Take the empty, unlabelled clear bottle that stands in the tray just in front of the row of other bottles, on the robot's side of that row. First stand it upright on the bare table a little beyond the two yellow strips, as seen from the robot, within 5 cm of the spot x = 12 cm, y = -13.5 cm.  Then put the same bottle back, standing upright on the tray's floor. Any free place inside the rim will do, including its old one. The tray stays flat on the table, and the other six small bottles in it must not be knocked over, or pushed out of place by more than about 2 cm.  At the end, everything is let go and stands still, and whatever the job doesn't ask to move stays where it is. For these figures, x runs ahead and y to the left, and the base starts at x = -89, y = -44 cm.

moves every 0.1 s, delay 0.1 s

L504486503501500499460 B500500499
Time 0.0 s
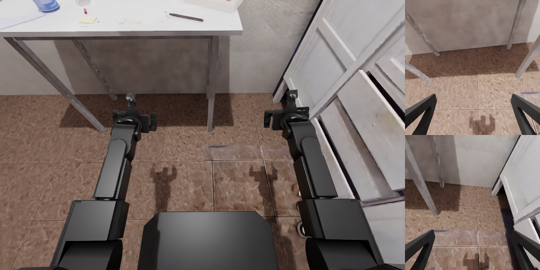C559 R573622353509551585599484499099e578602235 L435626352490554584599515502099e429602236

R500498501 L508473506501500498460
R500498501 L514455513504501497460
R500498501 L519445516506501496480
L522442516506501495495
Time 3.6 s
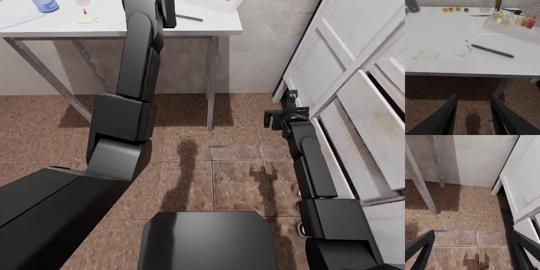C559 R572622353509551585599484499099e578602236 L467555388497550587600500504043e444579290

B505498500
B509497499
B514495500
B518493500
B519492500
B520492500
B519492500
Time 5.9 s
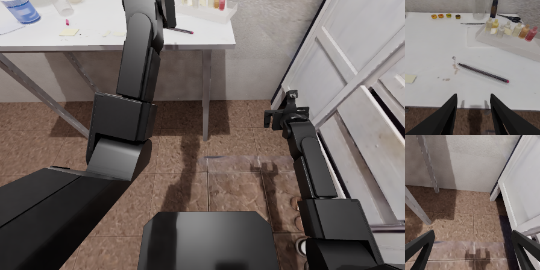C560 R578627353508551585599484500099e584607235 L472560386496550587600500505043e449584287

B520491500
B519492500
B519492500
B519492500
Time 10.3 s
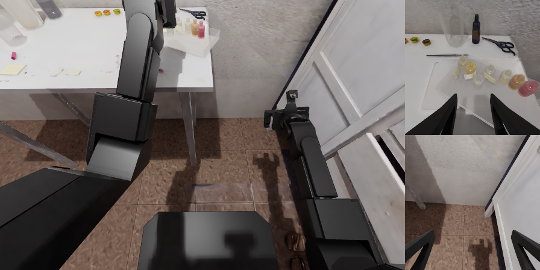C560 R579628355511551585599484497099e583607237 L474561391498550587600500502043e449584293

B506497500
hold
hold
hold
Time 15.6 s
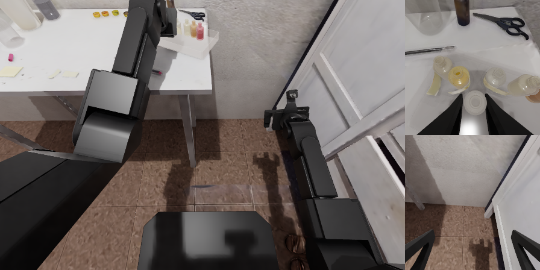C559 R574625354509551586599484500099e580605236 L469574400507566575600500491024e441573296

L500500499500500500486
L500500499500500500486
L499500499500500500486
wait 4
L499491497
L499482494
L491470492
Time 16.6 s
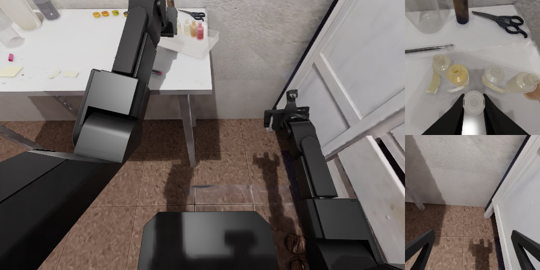C559 R574625354509551586599484500099e580605236 L470573398508568573600500490024e441573295

L482463490
L467469491503499500490
L454479494504498500490
L451488493503497501490
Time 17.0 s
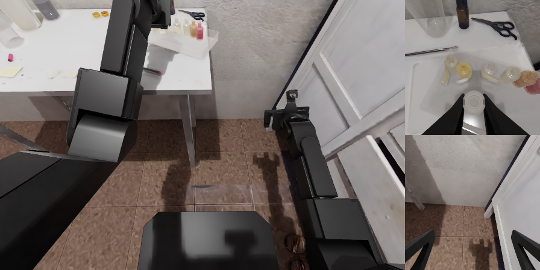C559 R574625354509551586599484499099e580605236 L463564394510567574599499488024e436573294

L454496491
L456498490
L454497491
L465496494
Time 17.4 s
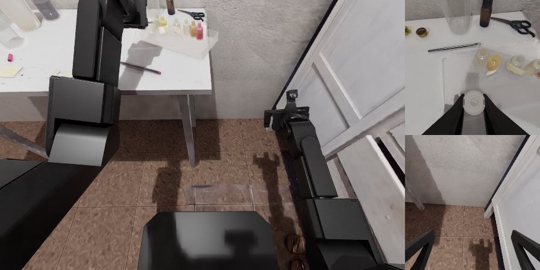C559 R574625354509551586599484500099e580605236 L449564390509567574599499489024e427574290

L467497494e474495491
L465498492e470495488
L451498491500498503490
L466498494
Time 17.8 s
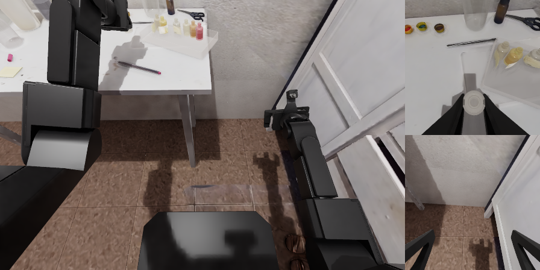C559 R574625354509551586599484499099e580605236 L437564387509567574599499488024e418574286

L467497494
L465498492
L452498490501497501490
L463496493501497501490e474492487
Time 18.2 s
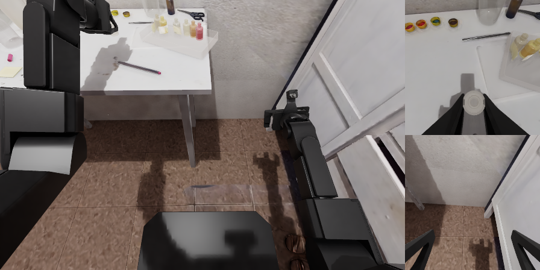C559 R574625354509551586599484499099e580605236 L426565384510567574599499488024e411573282

L466497493e474490487
L464498492
L455500490
L466500493
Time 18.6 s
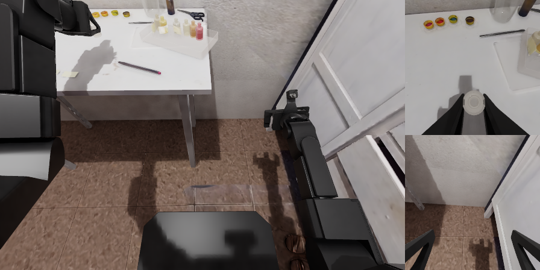C559 R574625354509551586599484500099e580605236 L416564380510566575599499487024e403571277

L464503493499496500490
L462504492
L454505491499497501490e474487482
L464503494500497501490e479488487
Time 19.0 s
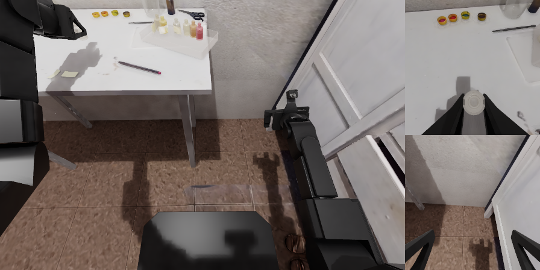C559 R574625354509551586599484499099e580605236 L405564378510565575599498488024e397570272

L474509495499497502490
L484516496
L483519496
L481514496
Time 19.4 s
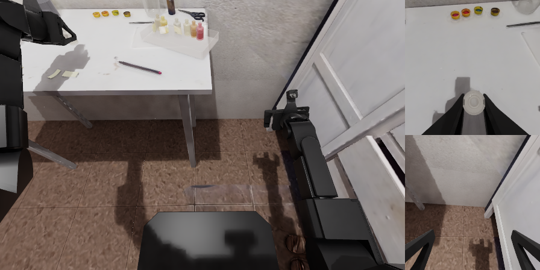C559 R574625354509551586599484500099e580605236 L400569377509566575599499489024e394569268

L482506497
L485505498
L488505498
L488508498
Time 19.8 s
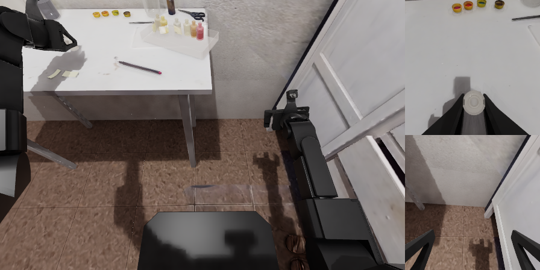C559 R574625354509551586599484500099e580605236 L398572376509566575599499489024e393569267

L488508498
L488507498
L489506498
L489504499
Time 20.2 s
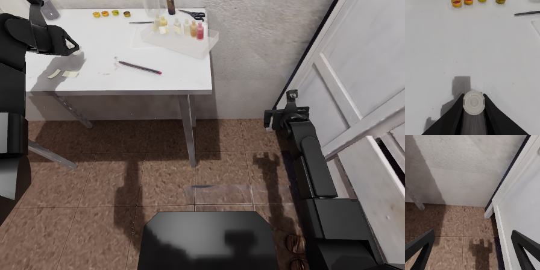C559 R574625354509551586599484500099e580605236 L398575376509566575599499489024e393570266

L489501499
L489501499
L489501499
L489501499
L489501499
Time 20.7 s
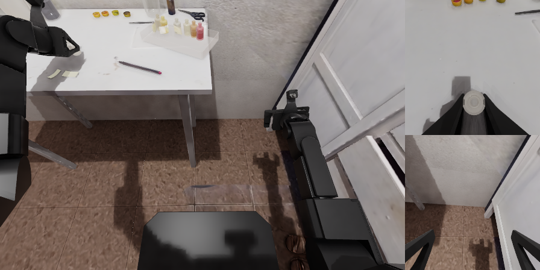C559 R574625354509551586599484500099e580605236 L398575376509565575599499489024e393570266

L491500499
L494500499
L497500500
L498500500
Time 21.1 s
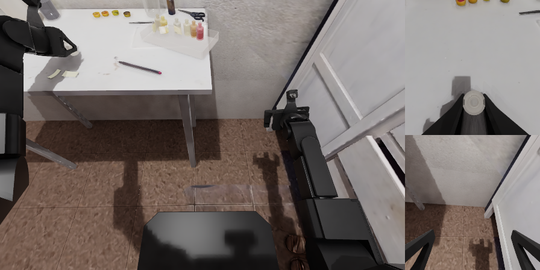C559 R574625354509551586599484500099e580605236 L396575376508566575600499490024e392570266

hold
hold
hold
L500500500500500500521
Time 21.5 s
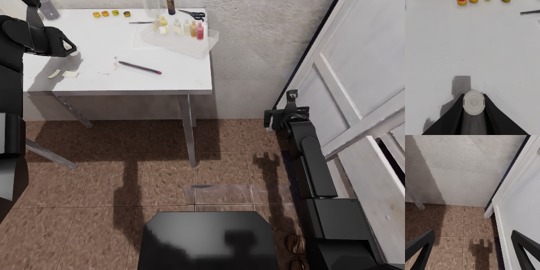C559 R574625354509551586599484500099e580605236 L395575376508566575600499491024e392570266

L500500500500500500521
L500499500500501500516
L502497500
L501497500
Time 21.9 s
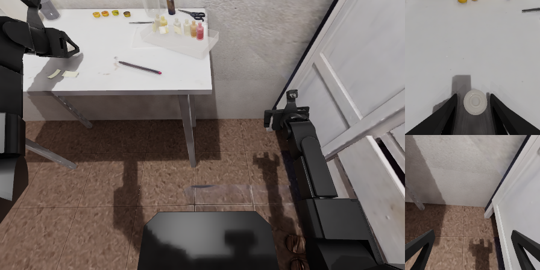C559 R574625354509551586599484500099e580605236 L395576376507567574600499491043e392569265

L501497500
L501497500
L501493497
L501489493
L500482489
L500478486
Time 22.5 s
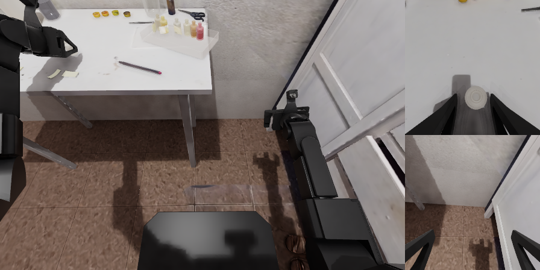C559 R574625354509551586599484500099e580605236 L394573373508568573600499490043e391569264

L500479488
L501482490
L502490494
L502495497
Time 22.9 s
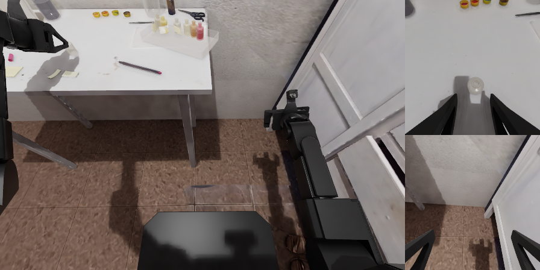C559 R574625354509551586599484500099e580605236 L394568370507567574600500490043e390569262

L502498499
L502498499
L502498499
L502498499
L502498499
hold
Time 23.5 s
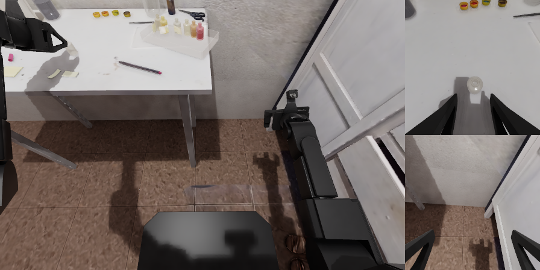C559 R574625354509551586599484500099e580605236 L394567369508567574600500490043e390569262

hold
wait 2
L501505505
L502511509499500501500
L501511508
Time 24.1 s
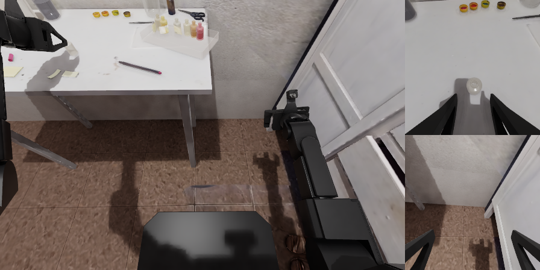C559 R574625354509551586599484500099e580605236 L394568370507566575600500490043e390569262

L503512509
L505510511
L506512511
L506512510
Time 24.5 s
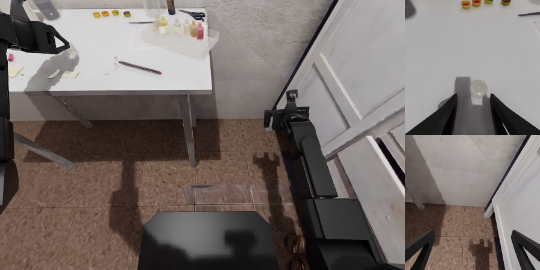C559 R574625354509551586599484500099e580605236 L393571372507566575600500491043e390569263

L505508508
L505507508
L506508508
L507510509
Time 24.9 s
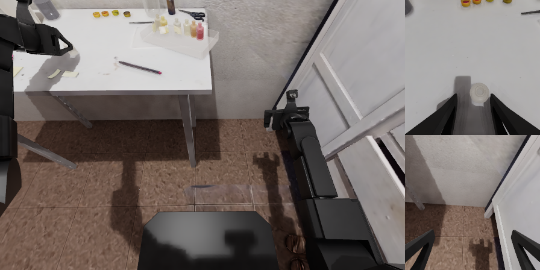C559 R574625354509551586599484500099e580605236 L393573374507566575600500491043e391569264

L506509508
L505506506
L505504505
L505503505
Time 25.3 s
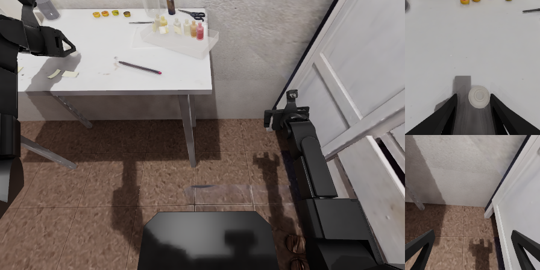C559 R574625354509551586599484500099e580605236 L394574374507567574600500491043e391569265

L505503505
L505502503
L502501501
hold
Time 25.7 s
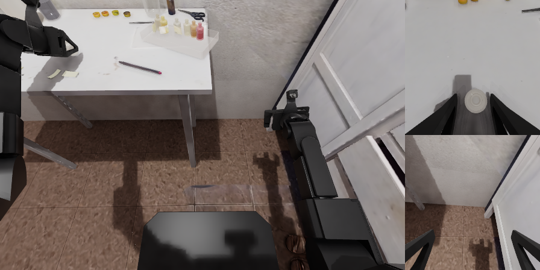C559 R574625354509551586599484500099e580605236 L395575375507567574600500490043e392569266

hold
L500500501500500500466
L500500501500500500466
L500499500500500500480
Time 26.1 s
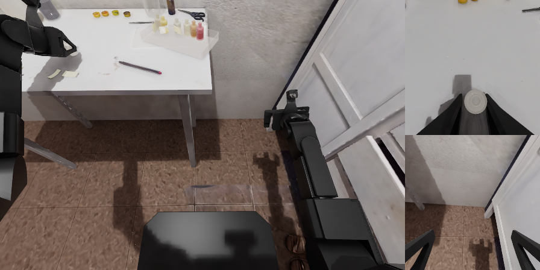C559 R574625354509551586599484500099e580605236 L395575376507567574600500491024e392569266

L500499500500500500486
L500499500500500500486
L501499500500500500486
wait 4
L501490500
L501480500
L509468503
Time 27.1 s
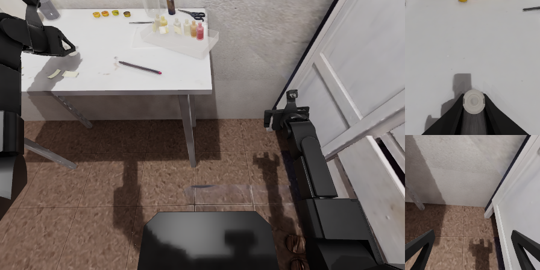C559 R574625354509551586599484500099e580605236 L395574375507569572600500491024e392568267

L517460505
L530469508504501500490
L538483509503502500490
L541494508
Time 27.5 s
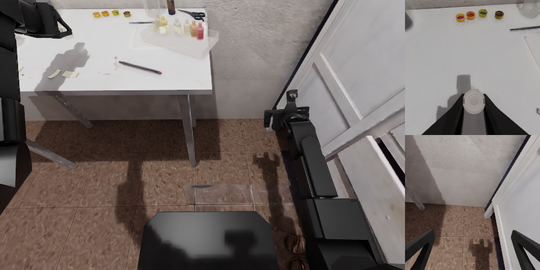C559 R574625354509551586599484500099e580605236 L403563378506567574600500492024e395567273

L539495509
L538492509
L539494508e512499513
L526495505e504496507
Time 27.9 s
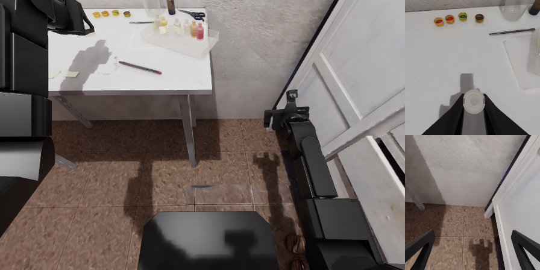C559 R574625354509551586599484499099e580605236 L418564382506568573600499492024e402569278

L525495505
L529495507
L541495508
L529496505
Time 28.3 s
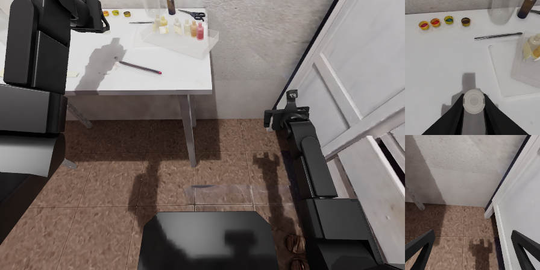C559 R574625354509551586599484500099e580605236 L429564385506568573600500491024e407569282

L526495505
L526496506502499500490e510496511
L540496508e516495514
L528498505
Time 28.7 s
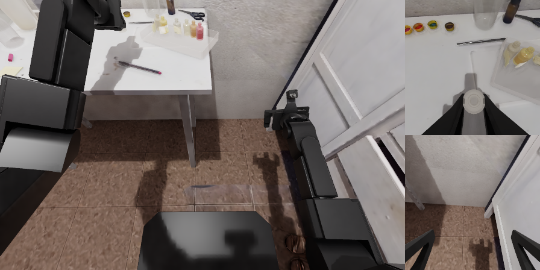C559 R574625354509551586599484500099e580605236 L441563387506567574600500492024e413569287

L525497506
L525498508
L536500509
L526501506
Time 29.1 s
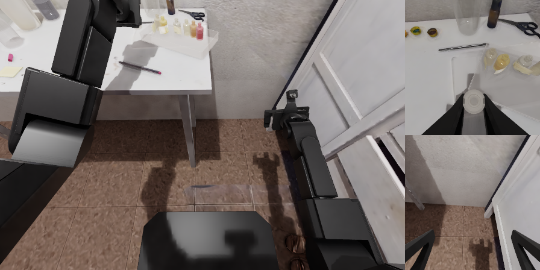C559 R574625354509551586599484500099e580605236 L453562390507566575600500491024e419568291

L519502505
L514502506
L519501506e509493509
L517501505e507493507
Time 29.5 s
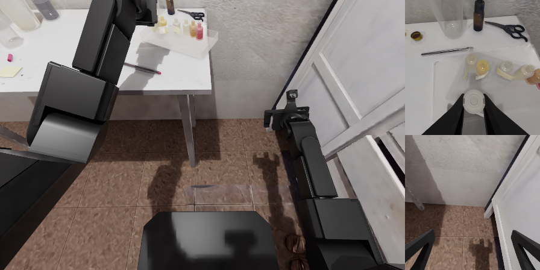C559 R574625354509551586599484499099e580605236 L461562392507566575600500491024e425567295

L508501504
L507502503
L507502502
L507501503
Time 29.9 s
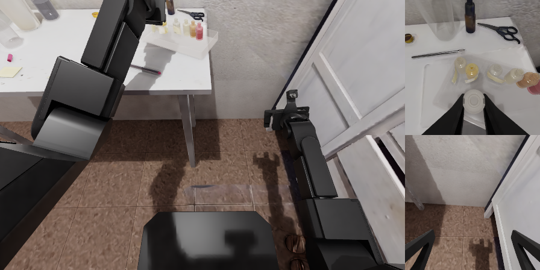C559 R574625354509551586599484500099e580605236 L465563393507566574600500490024e427566297

L506500503
L505501503
L506501503
L504501503
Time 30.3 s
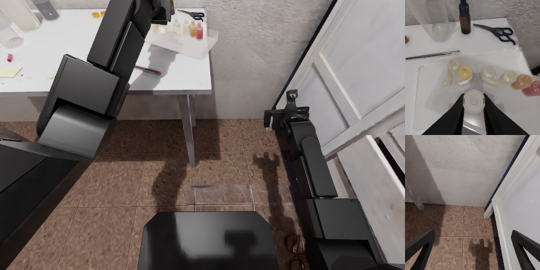C559 R574625354509551586599484500099e580605236 L468563394507566574600500490024e429566298

L502500502
hold
L498501501
L498501501
L498501501e496496501
Le496496501
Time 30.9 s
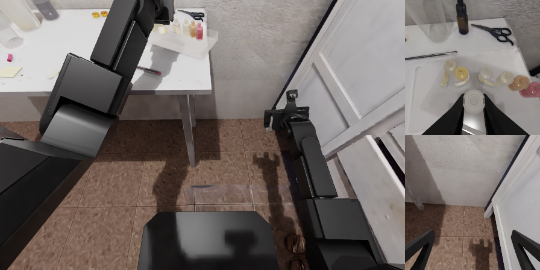C559 R574625354509551586599484500099e580605236 L469563394507566575600500491024e430565298

L497500500
L494500501
L494500500
L495500500
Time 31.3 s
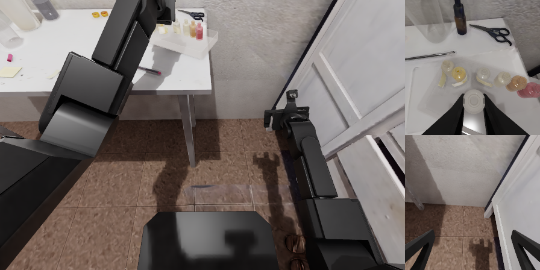C559 R574625354509551586599484500099e580605236 L470563394507566574600500490024e430565298

L496500500
hold
hold
hold
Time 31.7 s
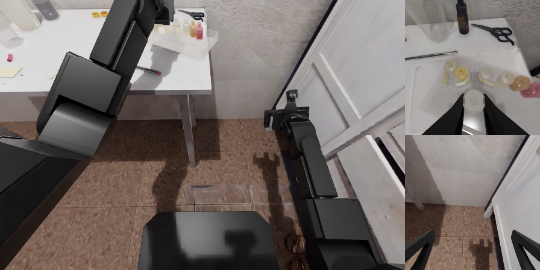C559 R574625354509551586599484500099e580605236 L469563394507566574600500491024e429565298

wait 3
L500508501
L499516501
L499518500
L498522499
L499519500
